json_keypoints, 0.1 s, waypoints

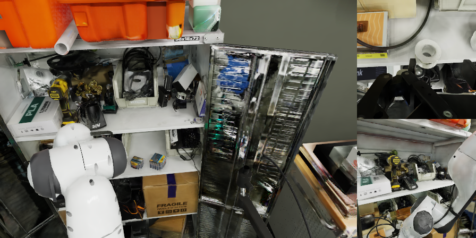R 611 307 82, 71 0 -71, 0 -100 0, 61. Camera -164 -149 1011, 79 -3 -61, -5 -100 0
{"arm": {"points": [525.5, 307.1, 166.3, 610.4, 348.2, 81.8, 610.7, 266.8, 81.6]}}

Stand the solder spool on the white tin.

{"arm": {"points": [530.8, 311.9, 156.5, 615.8, 353.1, 71.9, 615.9, 271.4, 71.8]}}
